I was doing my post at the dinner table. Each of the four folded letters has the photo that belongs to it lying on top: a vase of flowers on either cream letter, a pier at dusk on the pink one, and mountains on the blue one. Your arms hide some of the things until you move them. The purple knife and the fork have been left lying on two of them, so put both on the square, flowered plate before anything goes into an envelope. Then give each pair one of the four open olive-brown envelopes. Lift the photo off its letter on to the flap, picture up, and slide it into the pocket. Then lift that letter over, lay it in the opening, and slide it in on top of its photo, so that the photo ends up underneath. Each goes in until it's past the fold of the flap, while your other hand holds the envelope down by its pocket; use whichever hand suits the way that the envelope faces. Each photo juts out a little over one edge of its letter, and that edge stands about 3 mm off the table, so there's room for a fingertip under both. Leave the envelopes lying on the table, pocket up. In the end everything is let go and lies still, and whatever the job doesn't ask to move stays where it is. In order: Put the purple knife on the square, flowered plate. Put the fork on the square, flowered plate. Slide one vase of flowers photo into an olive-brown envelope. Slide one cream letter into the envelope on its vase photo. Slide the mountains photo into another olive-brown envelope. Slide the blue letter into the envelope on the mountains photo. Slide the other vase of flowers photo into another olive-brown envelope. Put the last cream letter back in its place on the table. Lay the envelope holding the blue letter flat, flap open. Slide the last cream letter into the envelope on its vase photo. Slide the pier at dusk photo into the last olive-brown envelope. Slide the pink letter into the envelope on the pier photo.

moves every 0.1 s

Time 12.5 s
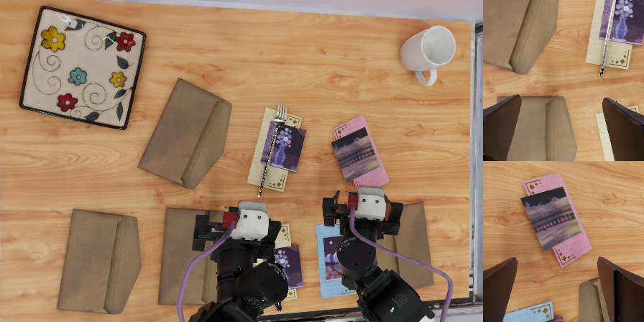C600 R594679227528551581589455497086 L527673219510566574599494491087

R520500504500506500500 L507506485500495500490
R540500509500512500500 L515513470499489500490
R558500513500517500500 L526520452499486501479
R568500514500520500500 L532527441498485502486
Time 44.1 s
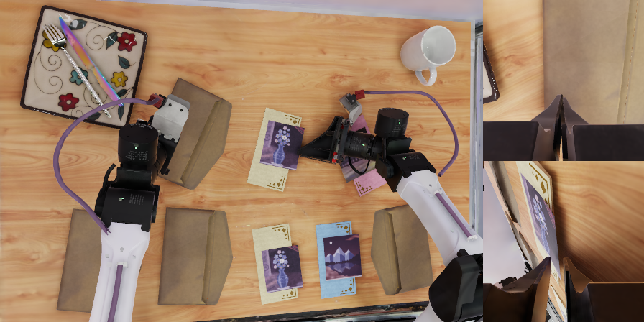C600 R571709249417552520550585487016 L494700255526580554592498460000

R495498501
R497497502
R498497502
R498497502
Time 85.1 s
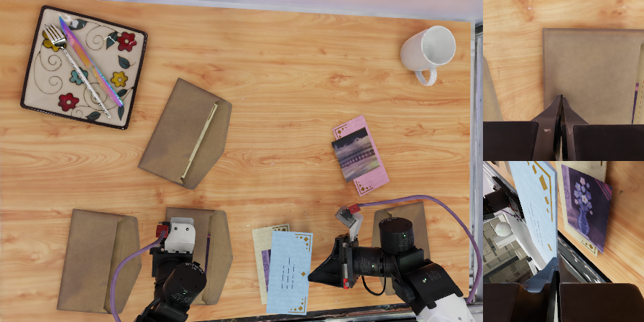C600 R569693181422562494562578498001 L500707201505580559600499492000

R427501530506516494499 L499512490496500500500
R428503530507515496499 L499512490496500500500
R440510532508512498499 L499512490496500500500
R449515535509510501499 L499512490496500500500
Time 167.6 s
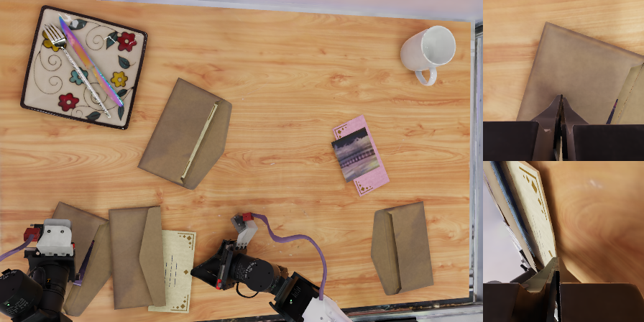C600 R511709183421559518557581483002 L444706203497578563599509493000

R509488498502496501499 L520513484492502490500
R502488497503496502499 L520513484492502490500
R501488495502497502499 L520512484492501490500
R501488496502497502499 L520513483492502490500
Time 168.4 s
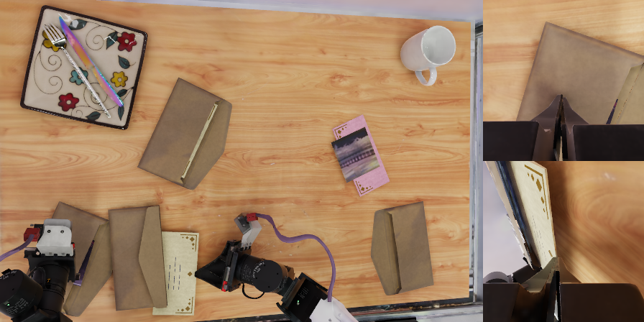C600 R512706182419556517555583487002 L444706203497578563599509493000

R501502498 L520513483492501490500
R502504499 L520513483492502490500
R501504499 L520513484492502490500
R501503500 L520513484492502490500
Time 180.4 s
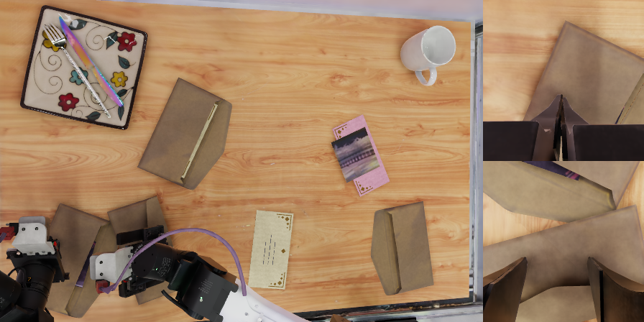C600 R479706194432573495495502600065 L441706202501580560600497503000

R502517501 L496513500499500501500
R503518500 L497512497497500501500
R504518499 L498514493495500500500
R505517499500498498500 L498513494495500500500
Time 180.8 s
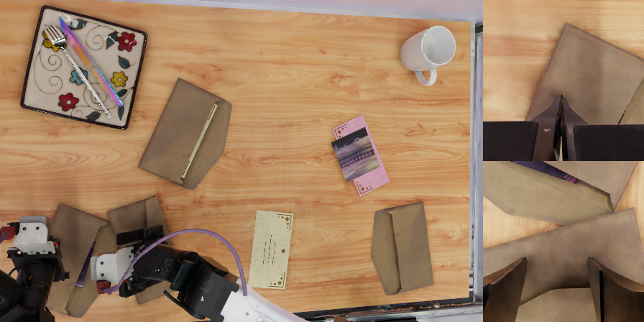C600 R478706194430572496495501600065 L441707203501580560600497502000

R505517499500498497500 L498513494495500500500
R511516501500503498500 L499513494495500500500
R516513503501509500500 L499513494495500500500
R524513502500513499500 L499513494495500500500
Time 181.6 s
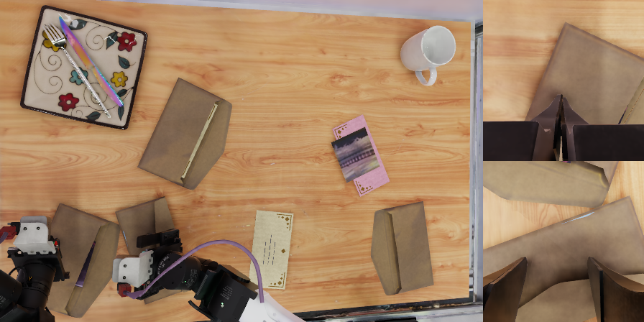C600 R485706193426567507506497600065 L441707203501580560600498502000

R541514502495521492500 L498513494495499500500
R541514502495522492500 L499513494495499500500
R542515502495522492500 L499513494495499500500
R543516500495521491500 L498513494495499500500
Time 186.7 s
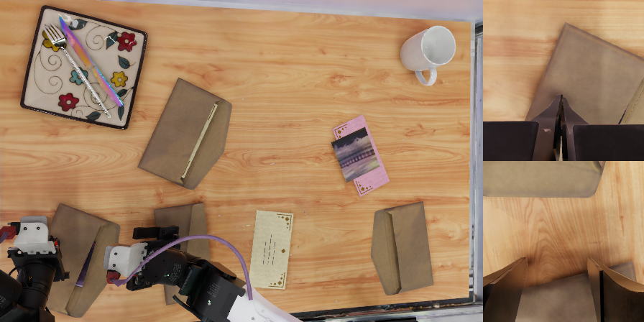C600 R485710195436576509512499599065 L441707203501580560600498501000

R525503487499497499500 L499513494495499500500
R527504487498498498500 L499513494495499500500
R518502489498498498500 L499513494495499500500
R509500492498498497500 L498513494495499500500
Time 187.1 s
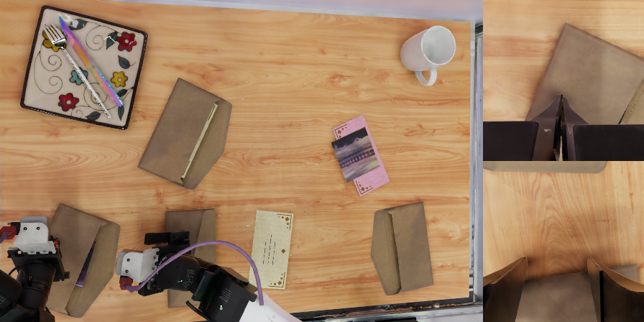C600 R490710193436577508512499599065 L441707203501580560600498501000

R505487494498498499500 L498513493495499500500
R505474494499499501500 L498513493495499500500
R497460492496501500500 L499513494495499500500
R489447490493504500500 L499513494495499500500
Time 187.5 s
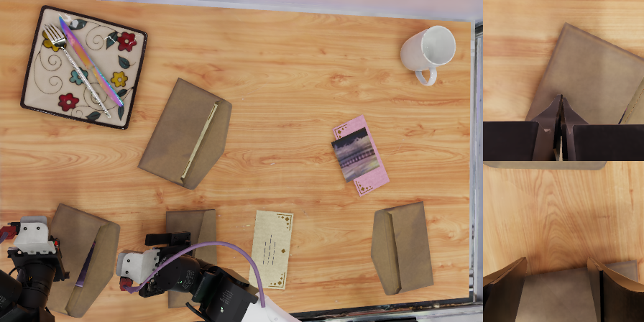C600 R490705193437577508512500599065 L441707203501580560600498501000

R476443489486513507491 L499513494495499500500
R471458484479522511491 L498513494495499500500
R479495476470527509485 L498513493495499500500
R482512474466529509491 L498513494495499500500
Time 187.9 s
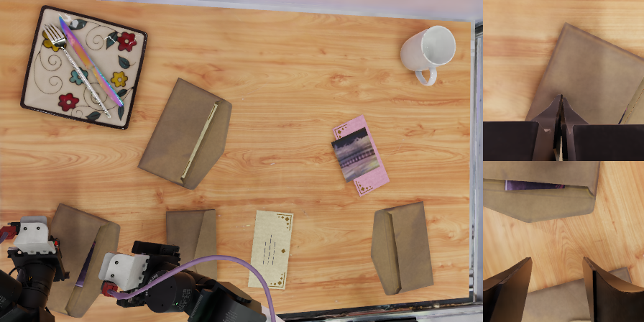C600 R481687192428569511529516594053 L441707203501580560600498501000

R479514478467530512485 L499513494495499500500
R479515482468531514491 L499513494495499500500
R480513483468532515485 L499513494495499500500
R478505484470533517491 L498513493495499500500
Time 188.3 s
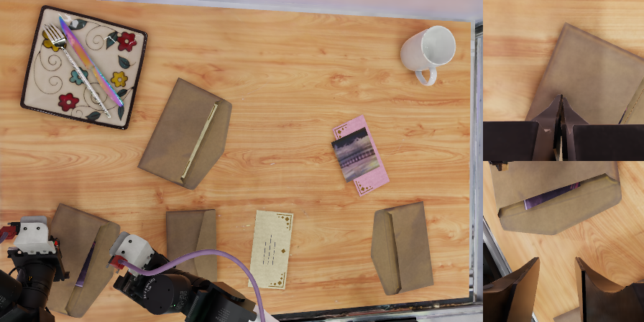C600 R476693187425565512551545573036 L441707203501580560600498501000

R476496486471534518485 L498513493495499500500
R476490487472534519491 L498513493495499500500
R477486489472535520485 L499513494495499500500
R479487490473535520490 L499513494495499500500
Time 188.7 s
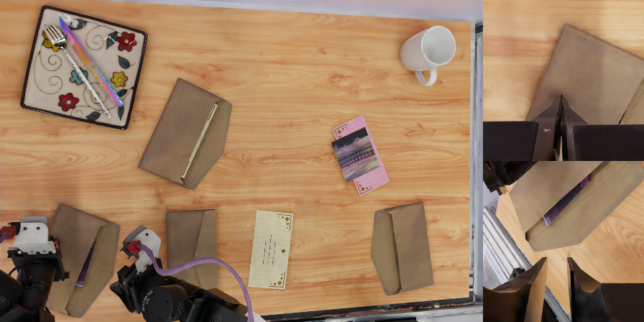C600 R470695182422560520562567540020 L441707203501580560600498501000

R480488490473535519486 L499513494495499500500
R480488491473535519492 L498513493495499500500
R479494491476532518487 L498513494495499500500
R480506492477529516492 L498513494495499500500
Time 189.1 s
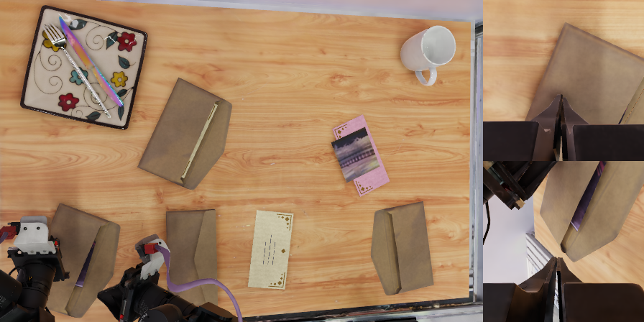C600 R464692178420553530556582505002 L441707203501580560600498501000

R484523497485520510500 L499513494495499500500
R487541501491512504500 L499513494495499500500
R490552506495507499500 L499513494495499500500
R489547508498505499500 L498513493495499500500
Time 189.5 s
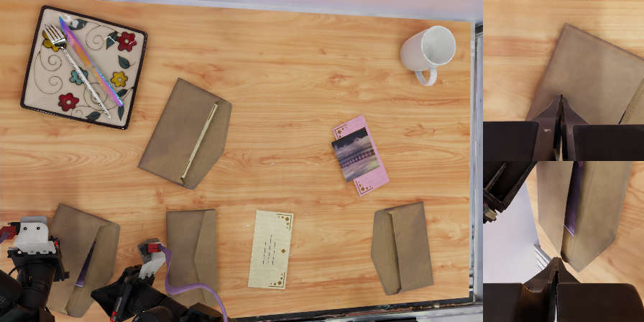C600 R460702177422553533553584490000 L441707203501580560600498501000

R488528508500503501500 L498513493495499500500
R488514508501503502500 L498513493495499500500
R491505507501502502500 L499513494495499500500
R494503506501502502500 L499513494495499500500
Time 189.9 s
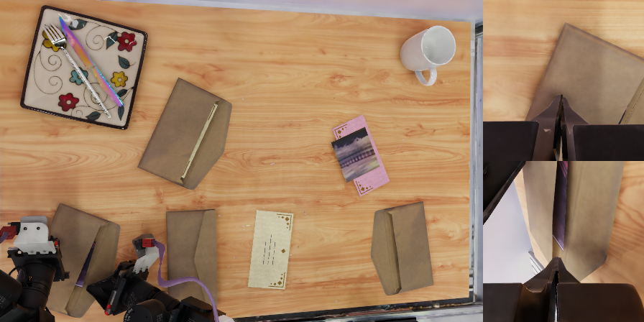C600 R457706178422553534552585489000 L441707203501580560600498501000

R499506505 L499513494495499500500
R501510503 L498513494495499500500
R501511503 L498513493495499500500
R501511503 L498513493495499500500
R501510502 L499513494495499500500
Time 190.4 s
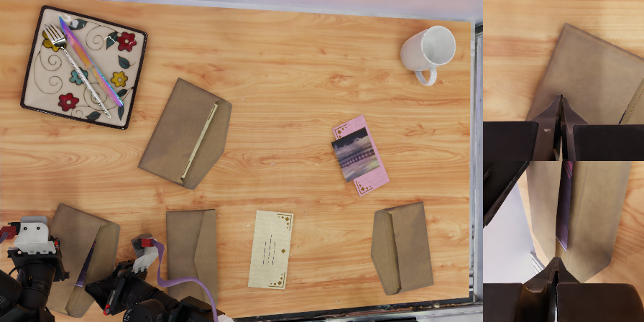C600 R456706179422552534552585489000 L441707203501580560600498501000

R501508502 L499513494495499500500
R501504501 L499513494495499500500
L498513493495499500500
L498513493495499500500
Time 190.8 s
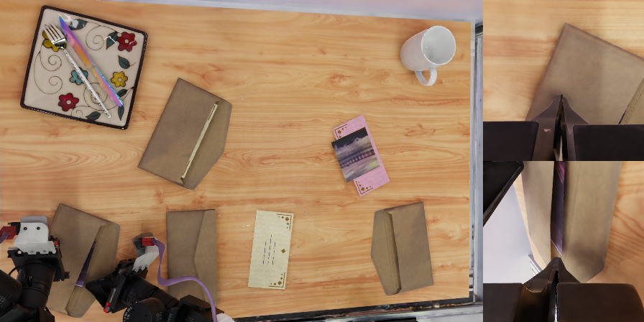C600 R456707179422552535552585489000 L441707203501580560600498501000

L498513493495499500500
R501502499 L499513494495499500500
R501502499 L499513494495499500500
R501502499 L499513494495499500500
R501502499 L498513493495499500500
R501502500 L498513493495499500500
R501502500 L498513493495499500500
R501502500 L499513494495499500500
R500506500499500500500 L499513494495499500500
R498510500498500501500 L499513494495499500500
R497516501 L498513493495499500500
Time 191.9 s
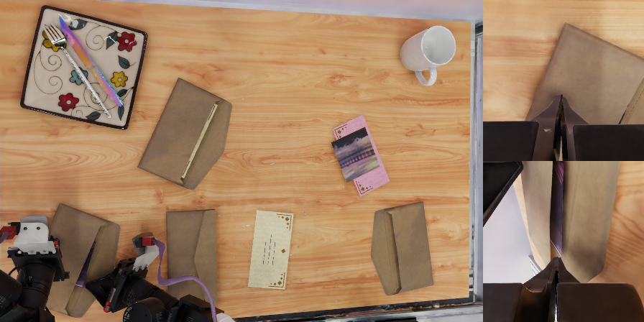C600 R456708179422552536551585488000 L441707203501580560600498501000

R497521501497500500500 L498513493495499500500
R491514503 L498513494495499500500
R486509506 L499513494495499500500
R490504504 L499513494495499500500
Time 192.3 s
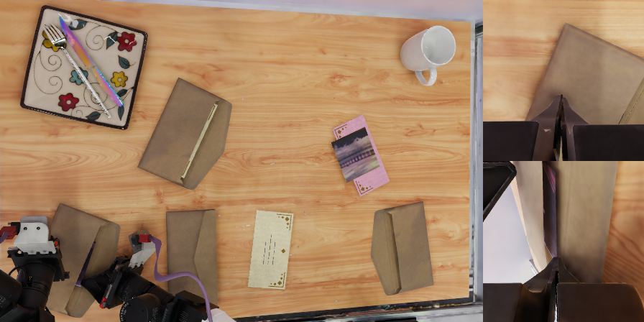C600 R453710180421549536548587487000 L441707203501580560600498501000

R498500501499499497500 L499513494495499500500
R505500500499499496500 L498513493495499500500
R505500500499499496500 L498513493495499500500
R505500500499499496500 L498513493495499500500
R505500500499498496500 L499513494495499500500
R505500500499498496500 L499513494495499500500
R505500500499499496500 L499513493495499500500
R505500500499499496500 L498513493495499500500
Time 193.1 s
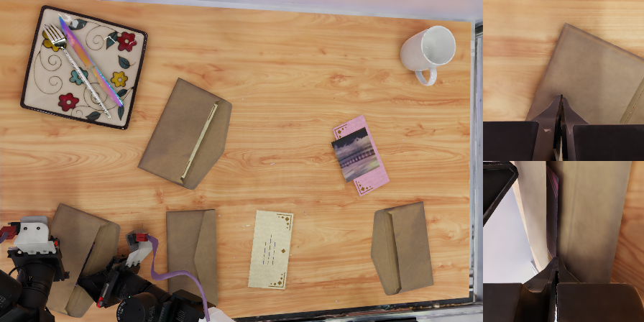C600 R452711180421549536548587487000 L441707203501580560600498501000

R505500500499499496500 L498513493495499500500
R504500500499499497500 L499513494495499500500
R503500500 L499513494495499500500
L499513494495499500500
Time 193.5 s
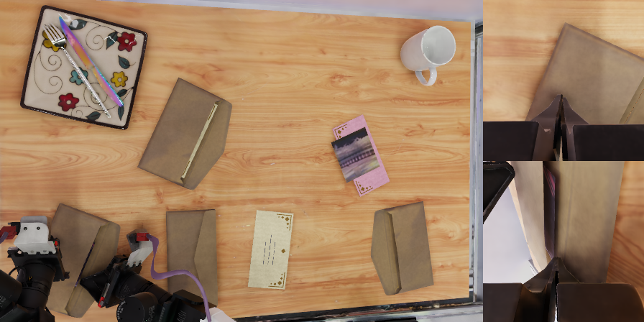C600 R453711180422552534550585486000 L441707203501580560600498501000

L498513493495499500500
L498513493495499500500
L498513493495499500500
R505491499 L499513494495499500500
R510483498 L499513494495499500500
R517466495 L499513494495499500500
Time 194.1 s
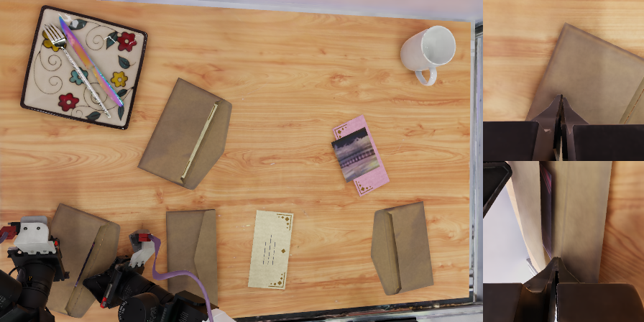C600 R456710180423555534553583486000 L441707203501580560600498501000

R520448492 L498513493495499500500
R529434492501498507514 L498513493495499500500
R535424494502496511505 L498513493495499500500
R552438499502493514505 L499513494495499500500
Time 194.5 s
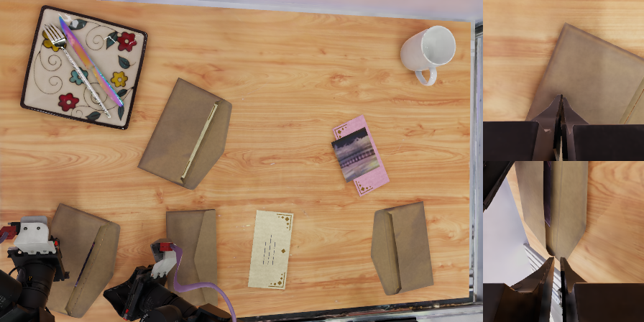C600 R469700176426560531558580485005 L441707203501580560600498501000

R561453507503492516500 L499513494495499500500
R570471510503491515505 L499513494495499500500
R571479510503491514505 L498513493495499500500
R569477507503489515506 L498513493495499500500
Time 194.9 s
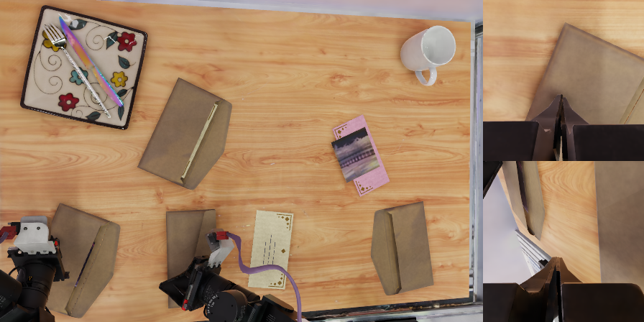C600 R498699180425561526559579485003 L441707203501580560600498501000

R567472504504488517505 L498513493495499500500
R568471504504487517505 L499513493495499500500
R570474504504486516500 L499513493495499500500
R571478502504485515500 L499513494495499500500
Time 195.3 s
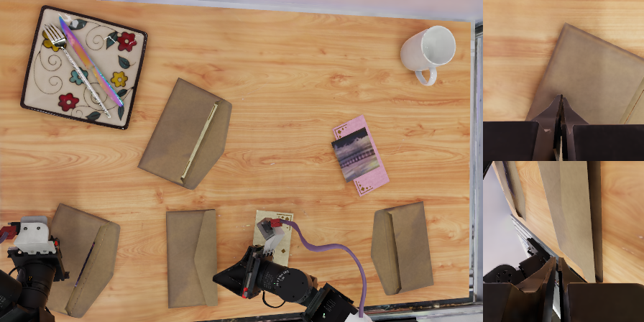C600 R525698183421558520556582485006 L441707203501580560600498501000

R572482500504484514500 L499513494495499500500
R574486497504483512500 L499513493495499500500
R576489495504483511500 L498513493495499500500
R578491494504483511505 L498513493495499500500
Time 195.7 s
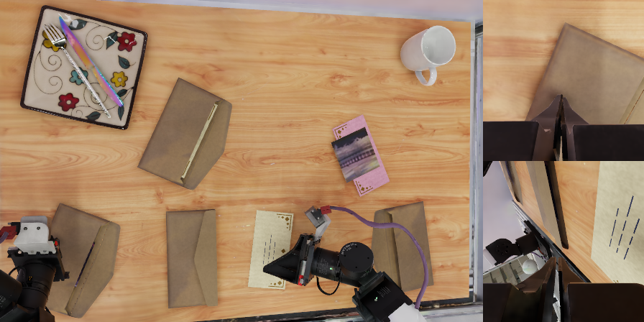C600 R552695187416552516551585488006 L441707203501580560600498501000

R579494493504483510505 L499513493495499500500
R567502498504486509505 L499513493495499500500
R555509503505488509500 L499513493495499500500
R521516506506490508500 L499513494495499500500
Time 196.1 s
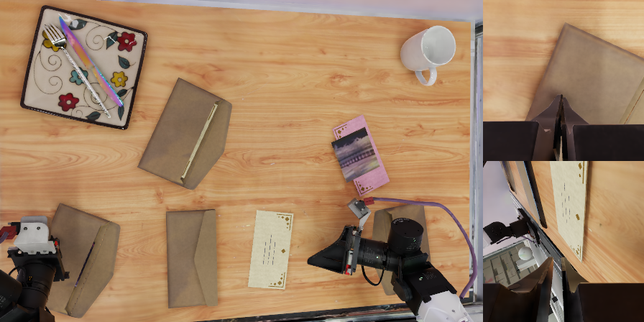C600 R575698190414550513548587489011 L441707203501580560600498501000

R495522510506493507500 L499513493495499500500
R480523506505495504500 L499513493495499500500
R475521504505495502500 L498513493495499500500
R478515502503497500500 L499513494495499500500
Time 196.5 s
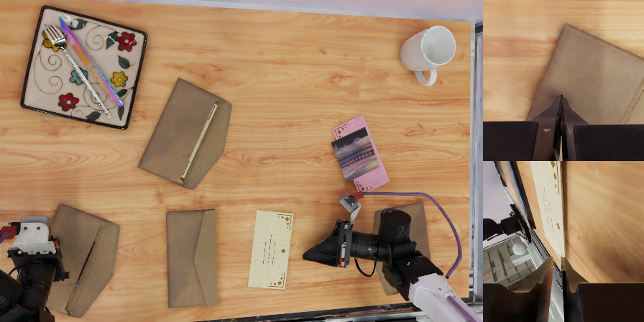C600 R573705190413549508548587492011 L441707203501580560600498501000

R482512503502498499500 L499513494495499500500
R487508503 L499513493495499500500
R491506504 L498513493495499500500
R494504505 L498513493495499500500
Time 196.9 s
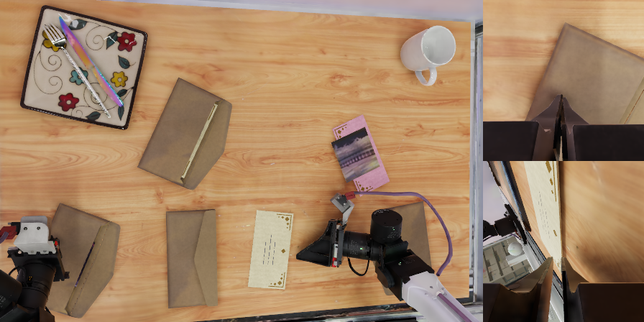C600 R570707189414551507550586493011 L441707203501580560600498501000

R494503504 L499513493495499500500
R494503504 L499513494495499500500
R494503504 L499513494495499500500
R495502503 L499513493495499500500
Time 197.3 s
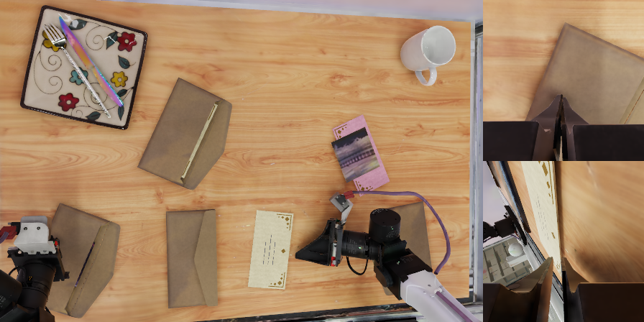C600 R570708190414551507550586492011 L441707203501580560600498501000

R496500503 L498513493495499500500
R497498503 L498513493495499500500
R498499502 L499513494495499500500
L499513494495499500500
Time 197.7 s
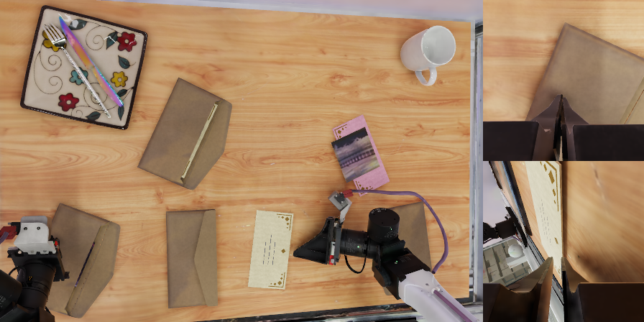C600 R569708191413549508549587494011 L441707203501580560600498501000

L499513493495499500500
R501501498 L498513493495499500500
R501501498 L498513493495499500500
R501501498 L499513493495499500500
L499513493495499500500
L499513494495499500500
R500508501501500499500 L499513493495499500500
R499517504502501498500 L499513493495499500500
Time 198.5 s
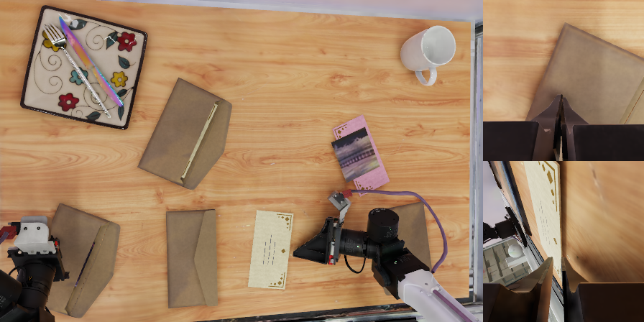C600 R569709191413549508549587494011 L441707203501580560600498501000

R488517505 L498513493495499500500
R476512506502501499500 L499513494495499500500
R477510504501501496489 L499513493495499500500
R484510504499502495489 L499513493495499500500
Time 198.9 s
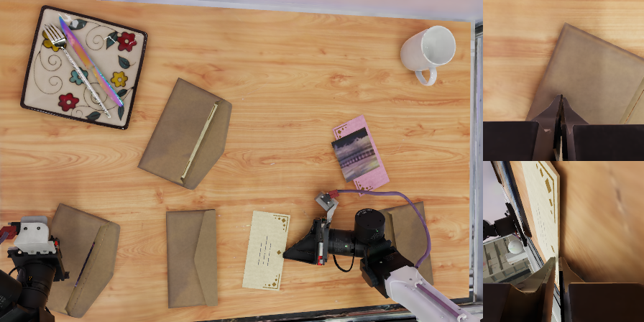C600 R563710189412547504547588496004 L441707203501580560600498501000

R492502508500504495494 L498513493495499500500
R493494510501504496500 L499513493495499500500
R494494510502503496500 L499513494495499500500
R495494511503503496500 L499513493495499500500
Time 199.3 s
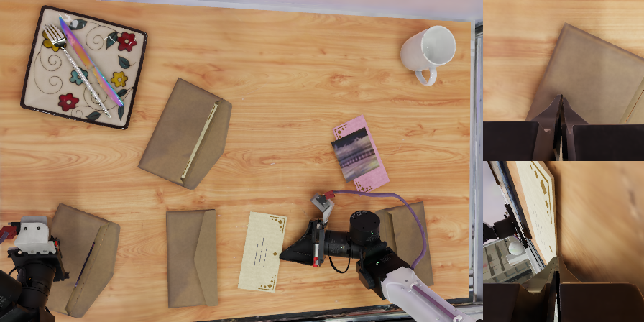C600 R561711188413548504548587494001 L441707203501580560600498501000

R496484515507503498499 L499513493495499500500
R496474519511503500499 L498513493495499500500
R496474518511503500499 L499513493495499500500
R496477516509502501499 L499513493495499500500
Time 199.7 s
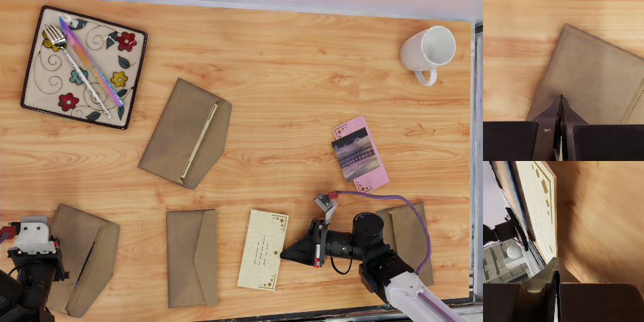C600 R561707190413549508549587498001 L441707203501580560600498501000

R497485513506502501499 L499513493495499500500
R497490511504501500499 L499513493495499500500
R497490511504501500499 L499513493495499500500
R497490511504501500499 L499513493495499500500
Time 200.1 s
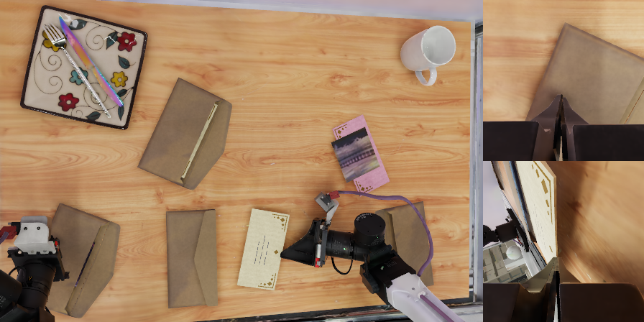C600 R560707191413549508549587498001 L441707203501580560600498501000

R497490510504501501499 L499513494495499500500
R498492507504501501499 L499513493495499500500
R499495504 L499513493495499500500
R499498502 L498513493495498500500
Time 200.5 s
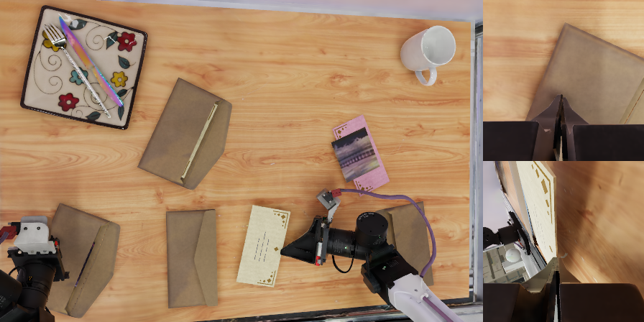C600 R560705193413548511549587500001 L441707203501580560600498501000

L499513493495499500500
L499513493495499500500
L499513493495499500500
R492488501500502502499 L499513493495499500500
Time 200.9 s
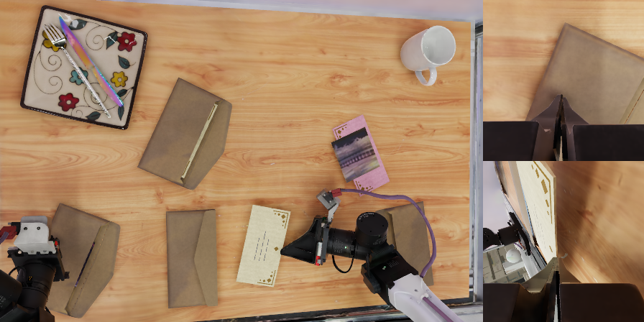C600 R560704193413548511549587500001 L441707203501580560600498501000

R485476502500503503499 L499513493495499500500
R468475500501505503499 L499513493495499500500
R455479499501507503499 L499513493495499500500
R446490495499509501499 L499513493495499500500
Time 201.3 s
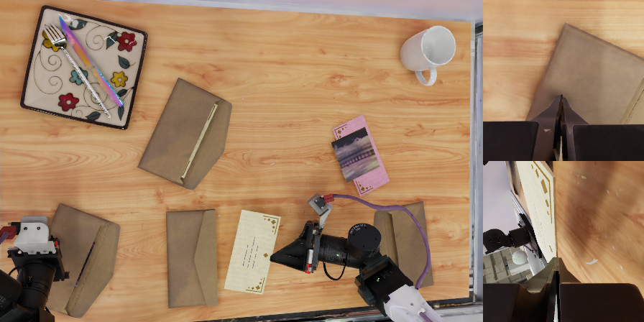C600 R550698190412546512547588501001 L441707203501580560600498501000

R444498494498510500499 L499513493495499500500
R444502497498511500499 L499513493495499500500
R444505500498512499499 L499513493495499500500
R445508499497512499499 L499513493495499500500
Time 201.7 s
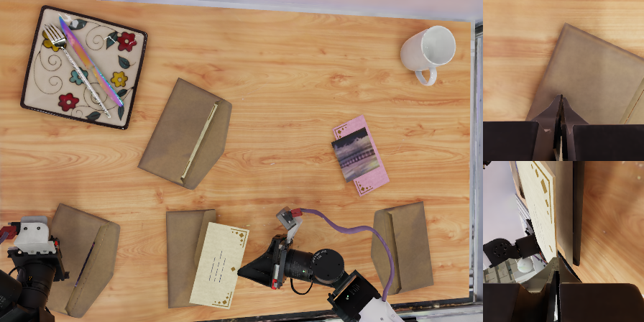C600 R532697184413547514547588498001 L441707203501580560600498501000

R445507499498512499499 L499513493495499500500
R445507499498512499499 L499513493495499500500
R445508498498512498499 L499513494495499500500
R445509497498511498499 L499513493495499500500
